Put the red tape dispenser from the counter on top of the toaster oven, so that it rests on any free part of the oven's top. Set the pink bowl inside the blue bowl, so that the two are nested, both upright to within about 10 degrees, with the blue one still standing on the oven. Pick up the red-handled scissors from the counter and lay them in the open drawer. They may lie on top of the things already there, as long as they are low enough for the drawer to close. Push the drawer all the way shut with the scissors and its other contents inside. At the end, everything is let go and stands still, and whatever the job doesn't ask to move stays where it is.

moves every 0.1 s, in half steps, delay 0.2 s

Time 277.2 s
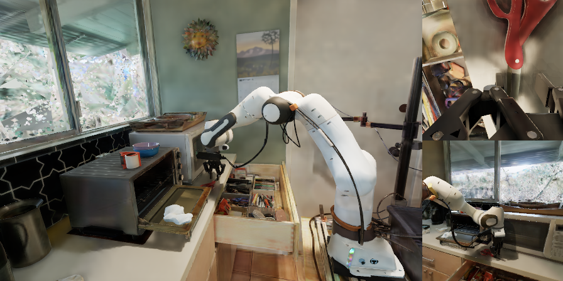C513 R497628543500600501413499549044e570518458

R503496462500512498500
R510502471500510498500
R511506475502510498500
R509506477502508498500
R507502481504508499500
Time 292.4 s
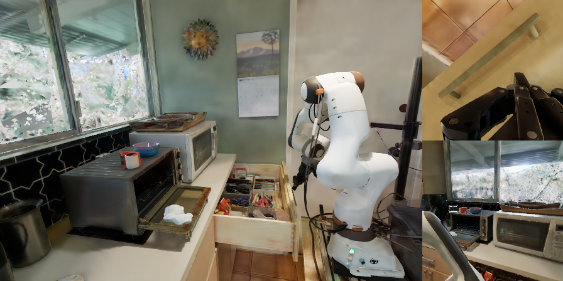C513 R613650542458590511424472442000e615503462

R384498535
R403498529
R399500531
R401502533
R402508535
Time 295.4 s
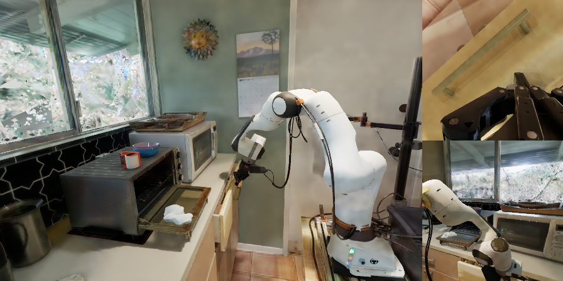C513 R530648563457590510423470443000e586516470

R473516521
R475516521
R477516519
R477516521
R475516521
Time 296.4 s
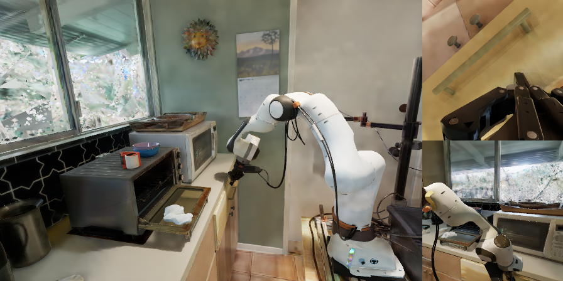C513 R524648565457590511423471443000e583520471

R492516513
R492514511
R491512507
R489506505
R490502503
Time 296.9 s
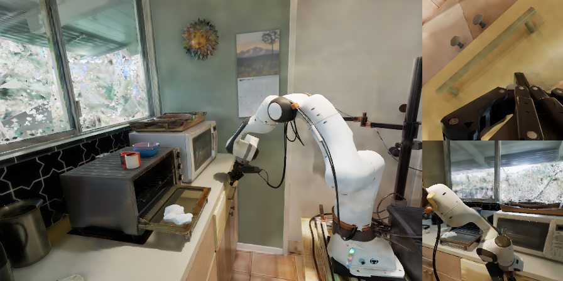C513 R524650566460591511422473444000e582521471

R490498501
R490496501
R490496501
R490496501
R490496501
R490496501
R490496501
R490496501
R515490494500500502514
R540482485500500502506
R572452477500498502540
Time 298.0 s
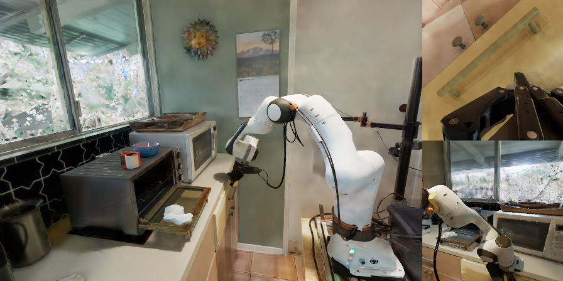C513 R525651566460591511422473444003e582521471

R596424464500498502540
R603408455500496502540
R598404447497496504540
R574428445497494504540
R551454448496494501540
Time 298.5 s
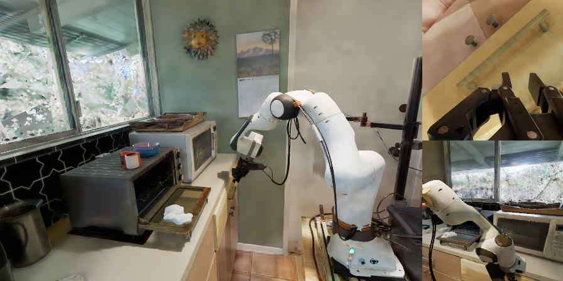C513 R536641568460591513421473445043e586515468

R537478452496494499540
R530492458496494499530
R527496463498496500521
R527494465498496500511
R524492471
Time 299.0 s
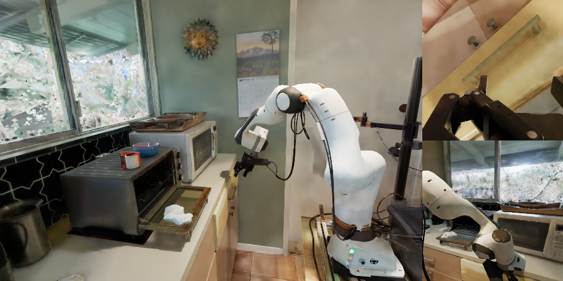C513 R538637565460591512422473444087e590510464

R519492476
R512496483
R505500491
R499504496
R494506501
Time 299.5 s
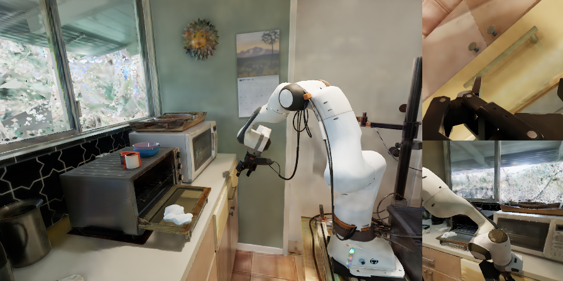C513 R542636561460591511422472443088e591508463

R494504503
R495504505
R497504508
R499504508
R499504508
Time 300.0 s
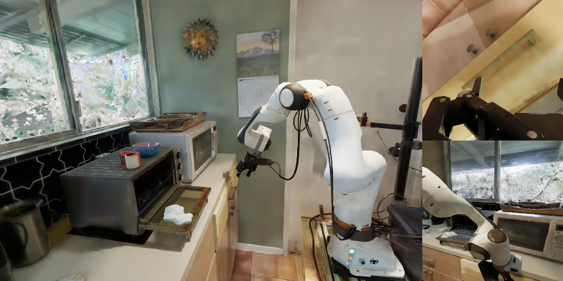C513 R541636561459591511423472443088e591508462

R497504508
R497504508
R497504508
R497504508
R497504506
R497502504
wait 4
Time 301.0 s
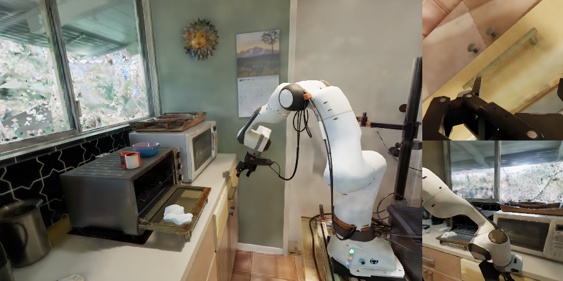C513 R541637561459591511423472443088e591508463

hold
hold
hold
hold
hold
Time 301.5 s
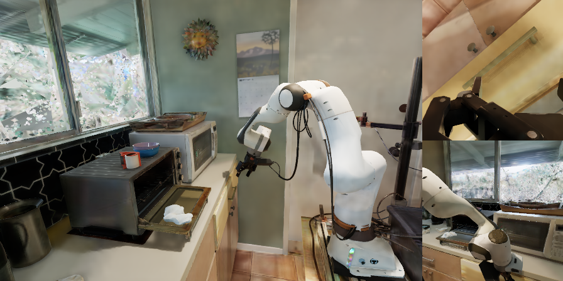C513 R541636562459591511423472443088e591508463

done
